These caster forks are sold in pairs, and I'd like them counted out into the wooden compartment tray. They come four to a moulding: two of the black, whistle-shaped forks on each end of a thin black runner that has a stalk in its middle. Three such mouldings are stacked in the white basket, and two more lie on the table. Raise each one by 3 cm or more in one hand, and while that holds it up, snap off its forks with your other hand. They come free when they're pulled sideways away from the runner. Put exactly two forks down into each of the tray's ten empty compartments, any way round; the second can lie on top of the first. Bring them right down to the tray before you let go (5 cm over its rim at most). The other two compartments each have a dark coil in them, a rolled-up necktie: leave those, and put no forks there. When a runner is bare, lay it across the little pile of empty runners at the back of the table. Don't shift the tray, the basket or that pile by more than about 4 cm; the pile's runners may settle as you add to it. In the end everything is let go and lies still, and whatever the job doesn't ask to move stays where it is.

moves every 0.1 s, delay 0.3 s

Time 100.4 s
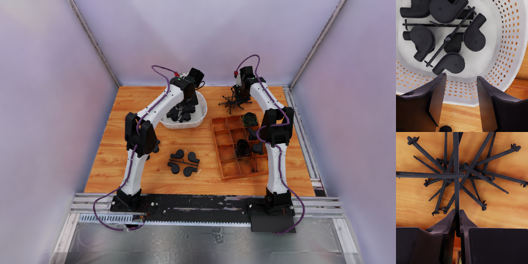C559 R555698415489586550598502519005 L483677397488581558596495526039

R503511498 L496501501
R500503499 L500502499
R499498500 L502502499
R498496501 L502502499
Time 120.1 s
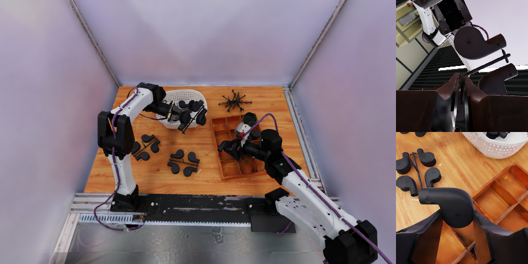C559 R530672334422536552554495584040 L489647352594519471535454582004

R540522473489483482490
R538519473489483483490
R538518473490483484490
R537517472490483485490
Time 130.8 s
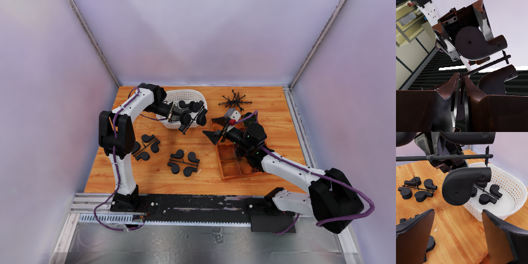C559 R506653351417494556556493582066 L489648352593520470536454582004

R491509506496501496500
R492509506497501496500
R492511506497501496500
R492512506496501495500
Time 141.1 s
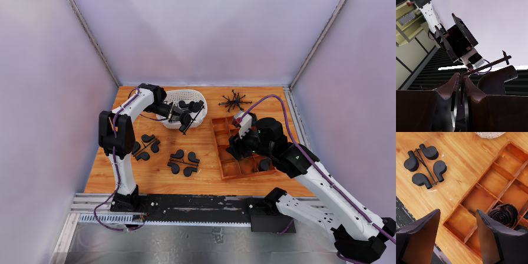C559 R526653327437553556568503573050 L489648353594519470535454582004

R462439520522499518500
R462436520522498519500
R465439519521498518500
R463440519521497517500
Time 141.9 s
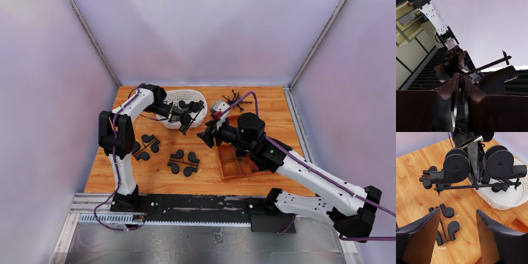C559 R498635335419519556556495582050 L489648353594519470535454582004

R487464509512500509500
R487468510510500508500
R488472509509500507500
R490472507509500507500
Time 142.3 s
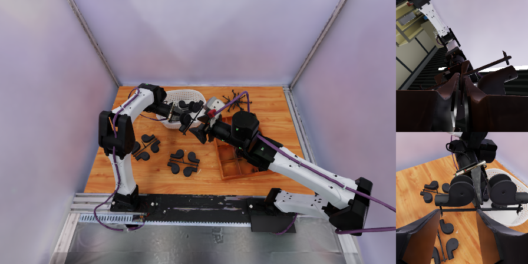C559 R492630338417509555555492583050 L489648353594519470535454582004

R491471506509500508500
R491471506509501508500
R490472506508501507500
R492474505507501506500
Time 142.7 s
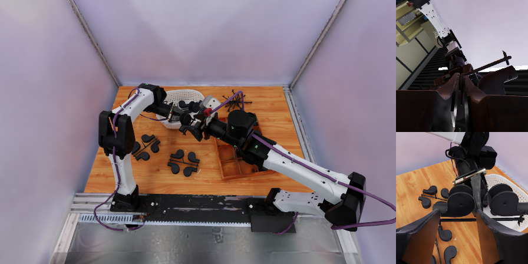C559 R489630340417506555555491583050 L489648353594519470535454582004

R495474504507501506500
R498473504507501506500
R498474504507501506500
R498474504507501506500
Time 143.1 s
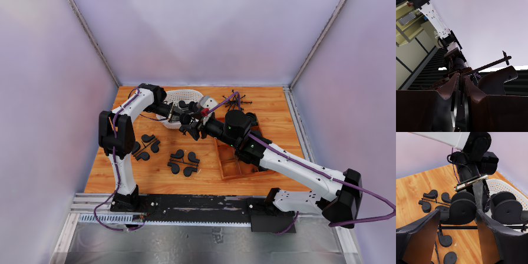C559 R486630341416504554554490584050 L489648353594519470535454582004

R499474504506501506500
R499476503506501505500
R500481502504501504500
R501492501
R501502500
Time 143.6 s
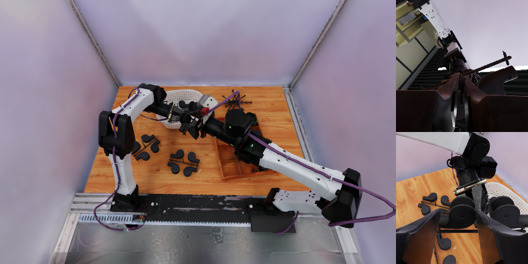C559 R486627341416500554554489583050 L489648353594519470535455582004

R502506500
R502506500
R502505500
R501505500
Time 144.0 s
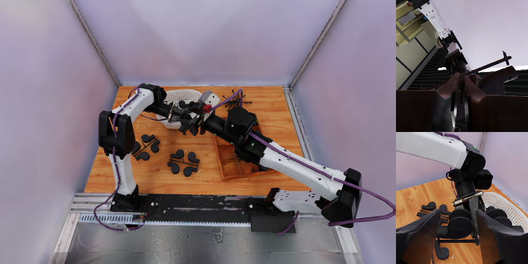C559 R485622342416495554555488583050 L489648353594519470535455582004

R501505500
R501505499
R501504499
R501502499
hold
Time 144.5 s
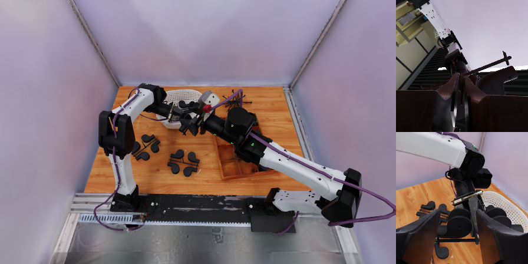C559 R486622342417496555555488583050 L489648353594519470535455582004

hold
hold
hold
hold
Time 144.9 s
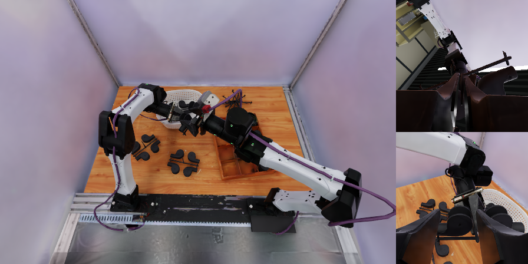C559 R486623342417497555555488583050 L489648353594519470535455582004

R499505501
R498510503
R497515504
R496517505
R496516506
R495515507
R494516507
R494518506500498500500
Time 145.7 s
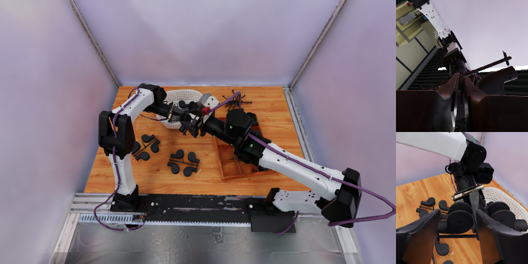C559 R486626342417498555555488583050 L489648353594519470535455582004

R494517505
R495514505
R497510505
R498509505
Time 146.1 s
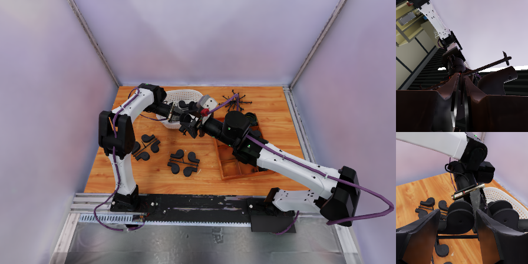C559 R485628343417497555555488583050 L489648353594519470535455582004

R498509504
R498510504
R499510505
R499509504
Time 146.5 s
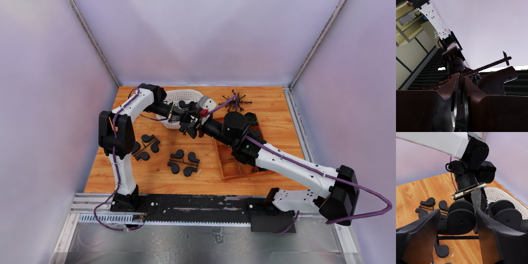C559 R484629343416497555555488583050 L489648353594519470535455582004

R499506503
hold
hold
hold
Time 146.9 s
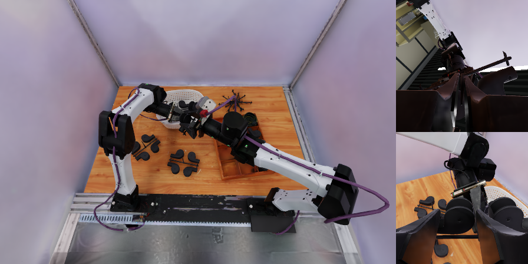C559 R484631344416497554554488583050 L489648353594519470535455582004

hold
hold
hold
R500501500499501500460
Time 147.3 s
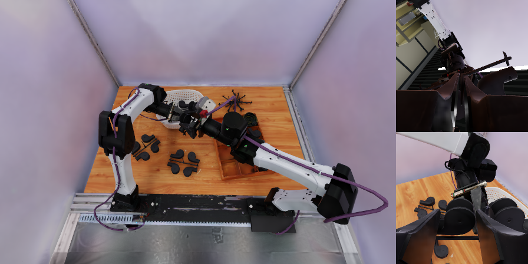C559 R484631344416497554554488583050 L489648353594519470535455582004

R500501500499501500460
R500501500499500500460
R500501499500500500461
R499500498500499500461
R500501499
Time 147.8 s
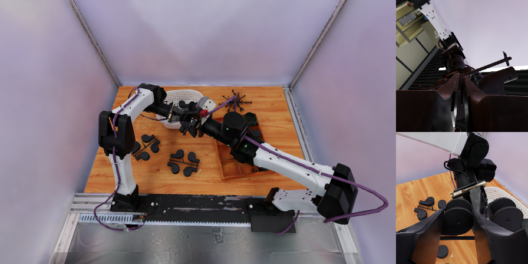C559 R484631344416497554554488583040 L489648352593519470535454582004

hold
R495492497
R490483494
R484470491
R479458489
R481459489
R484460488503498505490
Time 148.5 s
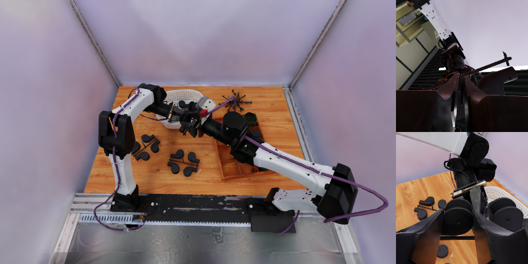C559 R484631344417498555555488583040 L489648352593519470535454582004

R487463487504496508490 L502503499
R487464488505495509490 L502505500
R487464488505495509490 L502505500
R487464488505495509490 L502505500
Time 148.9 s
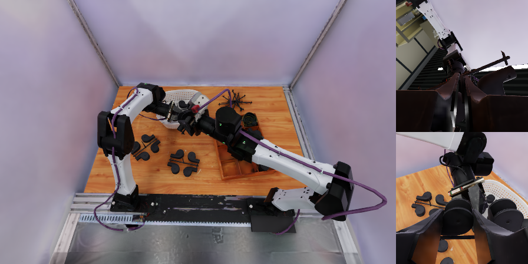C559 R482630345419506559558487581040 L488647353594519471534454582004

R487464488505495509490 L502505500
R487464488505495509490 L502505500
R481453485505494509490 L502505500
R476443482505494509490 L502505500
R476443482505494510490 L502505500
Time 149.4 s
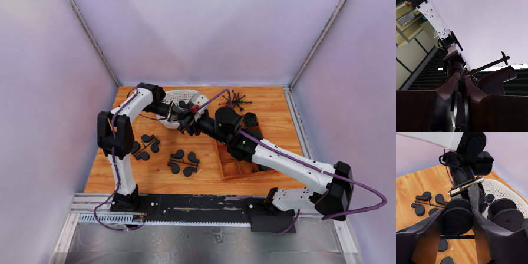C559 R482630345420506559558487580040 L488646352594519471534454582004

R478445481506494512490 L502506500
R481448481507492514490 L503508500
R481449481507491515490 L503509501
R481449481507491515490 L503509501
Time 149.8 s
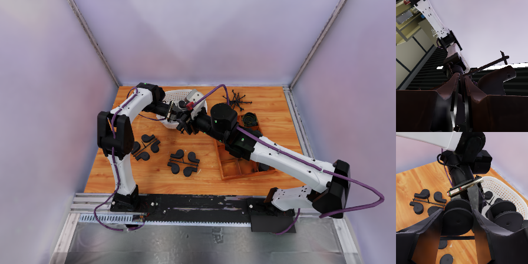C559 R481629345421511561559486579040 L488646352594517471533454582004

R481449481507491515490 L503509501
R481449481507491515490 L503509501
R481449481507491515490 L503509501
R476440478507491515490 L503509501
R472432476507491515490 L503509501
R472432476507491515490 L503510501
R474435475508490517490 L503511501
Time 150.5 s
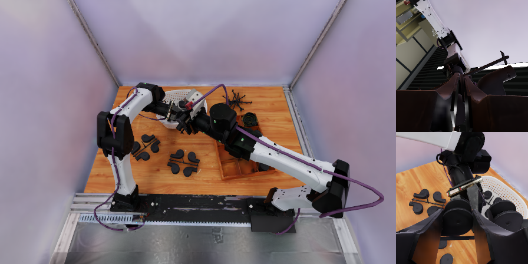C559 R481628345422512562560486579040 L488645352594517471533454582004

R473432473507490516490 L503511501
R480443484504496509490 L502510501
R487455492503499506490 L501509502
R493471495501500503490 L501508502
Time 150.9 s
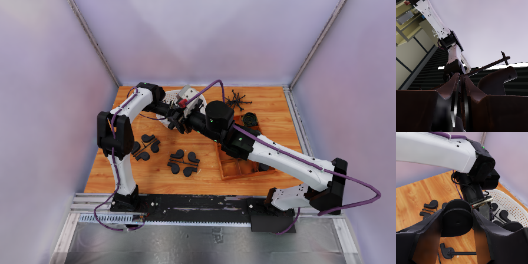C559 R474617339417504556555487582039 L488645352594517471534453582004

R500492497 L501507502
R502497500 L501505502
R502494500 L500503501
R502492500
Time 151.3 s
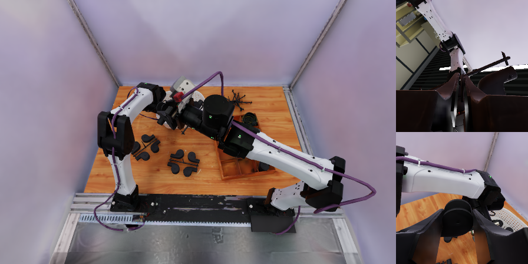C559 R469606337415496553553488584039 L489646352594519470535453581004

R501492500
R501493499
R500497499
hold
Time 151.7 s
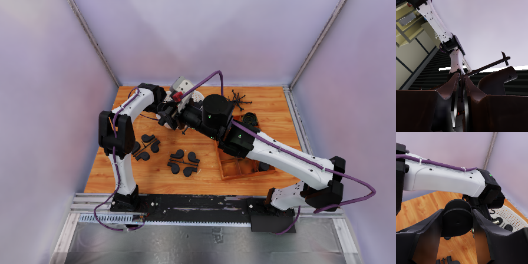C559 R469606337416498554554488583039 L489648353593519470535454581004

hold
hold
hold
hold
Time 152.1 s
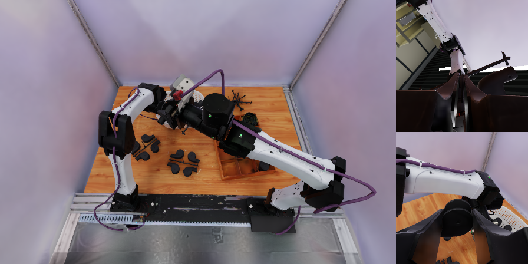C559 R470605337416497555554488583039 L489648353593519470535454581004

R511495492
R523490484
R525489483
R537494482498502499490
R544505484495503498490
R546521486492505494490
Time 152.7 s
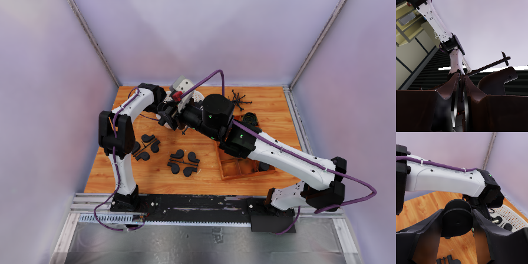C559 R471605335416498554554488583039 L489648353593519470536455582004

R545534489490505492490
R543540493488506491490
R542546496487507490490
R531537499490506492490
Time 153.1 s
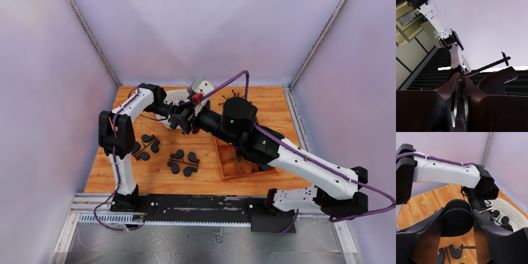C559 R482602330417499556556490583039 L489648353593519470536455582004

R531538501490507492490
R532539501489507492490
R538545501487508490490
R532535501490506492490
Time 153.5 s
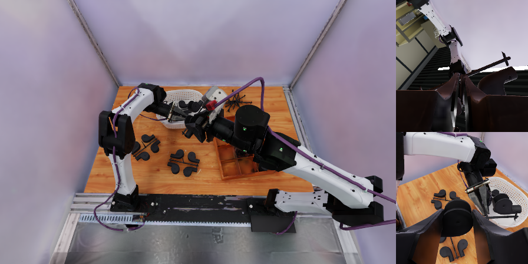C559 R492611327420511559558495581039 L489648352593519470536455582004

R532536500490506493490
R531540500489506492490
R535548499487507491490
R528538498490505493490
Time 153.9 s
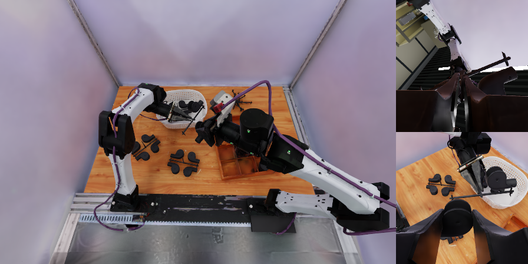C559 R500619327424521562563498578039 L489648352593519470536455582004

R527538497489504493490
R528539497489504493490
R533545497487505492490
R526539496489503493490
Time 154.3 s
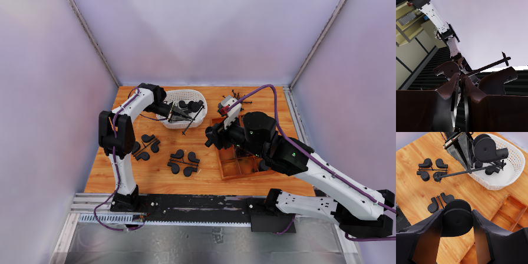C559 R508628328431532564568501573039 L489648352593519470536455582004

R526539494489503493490
R526540494488503493490
R532547495486504492490
R525538495489503493490
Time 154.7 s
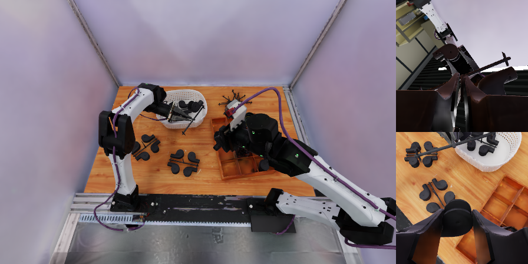C559 R516637328437542565573503569039 L489648352593519470536455582004

R525538493489502494490
R525540492488502494490
R531546494487504493490
R525537493489502494490
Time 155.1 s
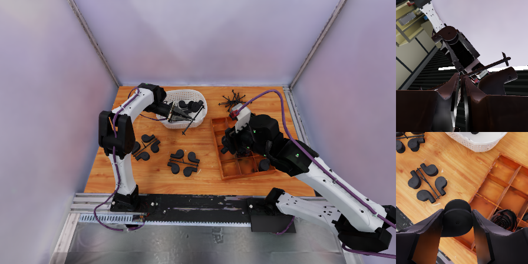C559 R524646328444552564577504564039 L489648352593519470536455582004

R523538492489501493490
R524539492489501493490
R530546492488502492490
R524538492490501493490
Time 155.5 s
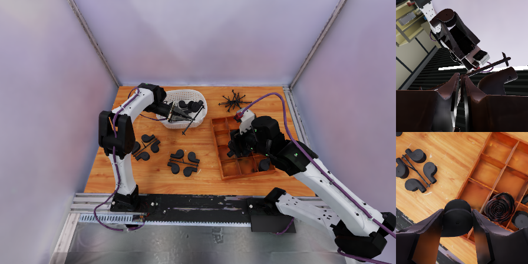C559 R532655329451561562581507558039 L489648352593519470536455582004

R523538491490500493490
R523538491490499494490
R528546492488501493490
R523539491489500494490
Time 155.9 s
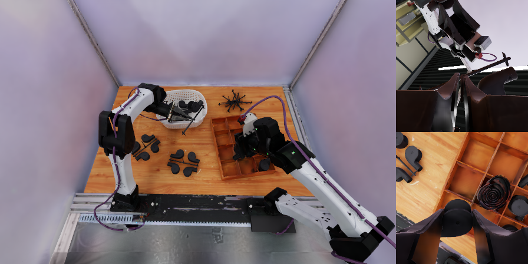C559 R539664328458569558585507553039 L489648352593519470536455582004

R520539490489499494490
R520542491489499494490
R523547491488500494490
R519540492490500495490
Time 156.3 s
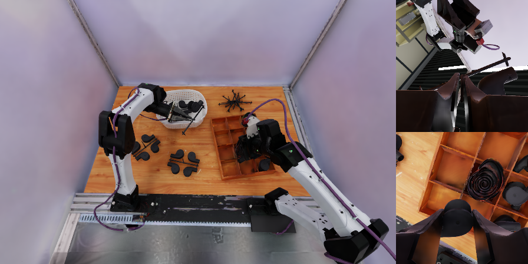C559 R546673328464576555588507548039 L489648352593519470536455582004

R512533494493498497490
R506529496496497499490
R505529497497497499490
R505528497497498499490
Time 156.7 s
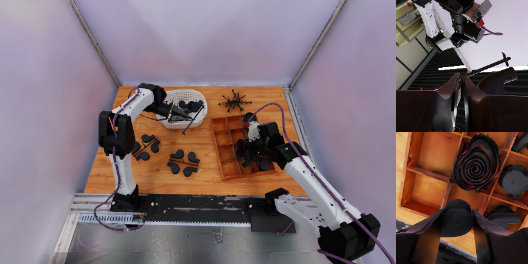C559 R553684326471583547590506544039 L489648352593519470536455582004

R504523498
R503519498
R503518497
R503518497498498500490
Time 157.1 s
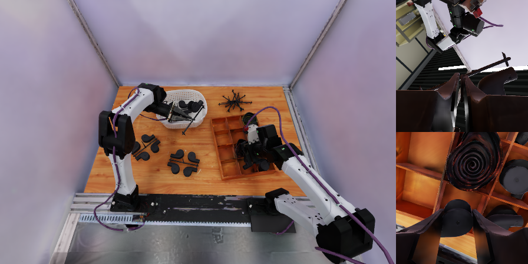C559 R554690326473585545590506543039 L489648352593519470536455582004

R504518496
R503518496497498500490
R503516495
R501513495
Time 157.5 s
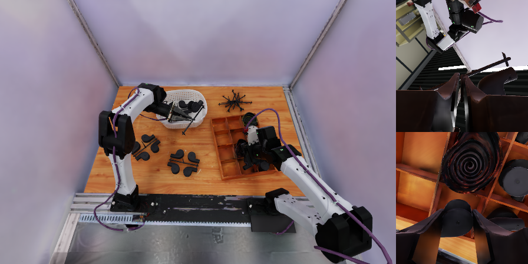C559 R555693327474585545590505543039 L489648352593519470536455582004

R501511495
R501510494
R501510494
R501510493498498501490
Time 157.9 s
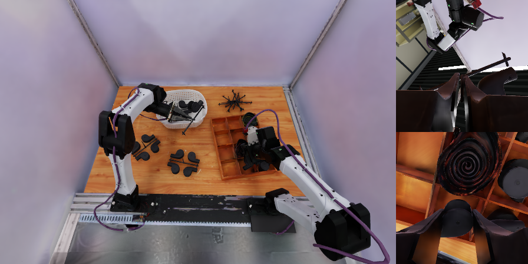C559 R556695327474586544590505543039 L489648352593519470536455582004

R501509494
R500505496
hold
R499498501
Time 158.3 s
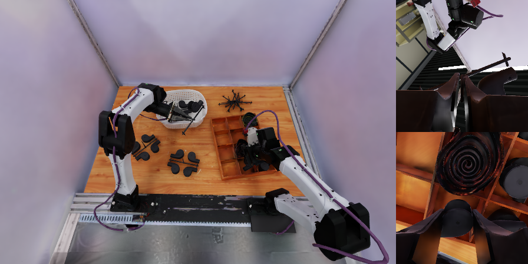C559 R556696326474586543590506543039 L489648352593519470536455582004

hold
hold
hold
R500510502
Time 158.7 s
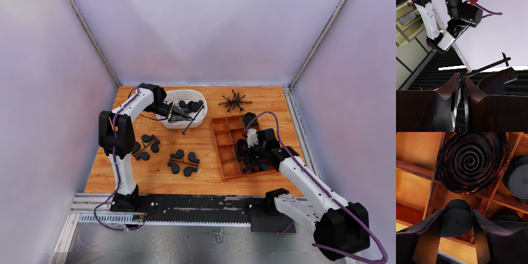C559 R556697325473586542589507545039 L489648352593519470536455582004

R500521504
R500520504500500500514
R500513504500500500511
R499503506501500500510
R499500504
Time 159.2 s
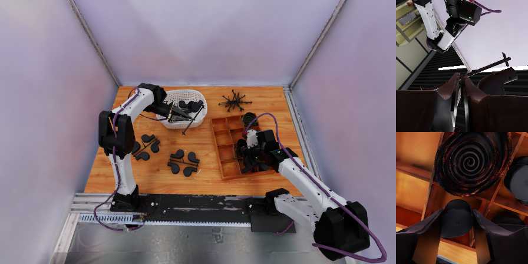C559 R556700325473586542589507544039 L489648352593519470536455582004

R500502501
R500502500
R499484500
R499466501500500500500
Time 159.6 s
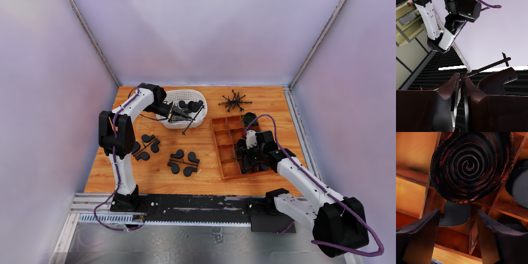C559 R556702326472586543589507545050 L489648352593519470536455582004

R488444505506497503500
R478429509511494507500
R468426508515491510518
R462429507515489512518
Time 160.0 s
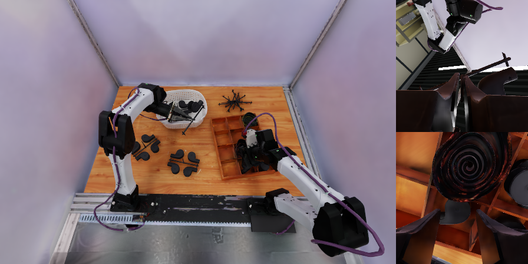C559 R555698327472586543589507545050 L489648352593519470536455582004

R459434507515489514513
R457436509516489515500
R456435511518489516500
R454431515521489517500
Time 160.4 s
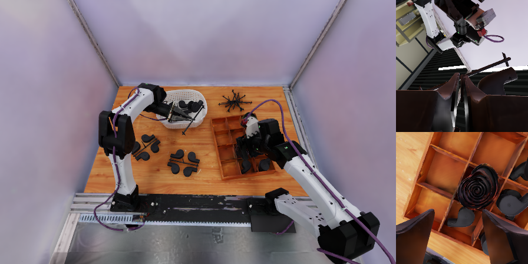C559 R547677333461574554584505554067 L489648352593519470536455582004

R453427519523489519500
R452425520524489519500
R451425521524488520500
R449425521524488519500
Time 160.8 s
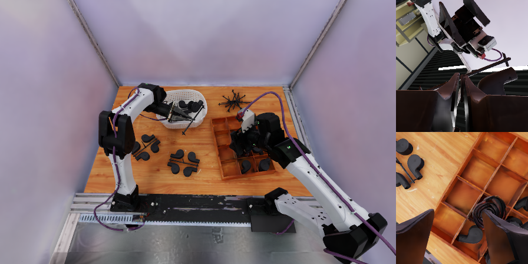C559 R535662336446560559576505565067 L489648352593519470536455582004

R449424521525487520500
R462439515520491516500
R462437515520490517500
R458435516521490517500
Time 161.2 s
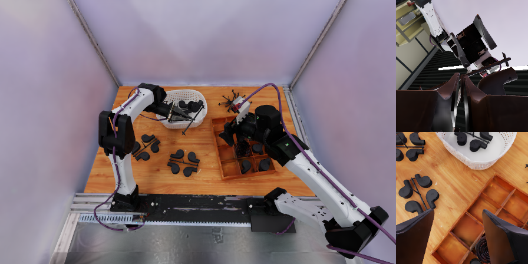C559 R522647342432539562568501574067 L489648352593519470536455582004

R449428519524487519500
R460440513520490515500
R470452509516493512500
R480462504512496510500
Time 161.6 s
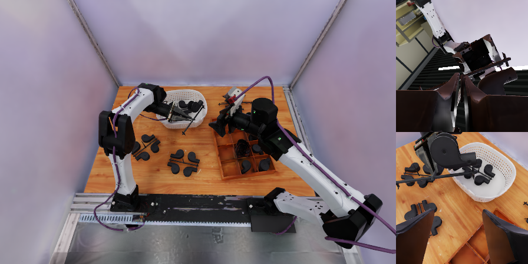C559 R511635348423521560561497579067 L489648352593519470536455582004

R481466504510496509500
R483473504508497507500
R485476503507497506500
R486476502507497506500
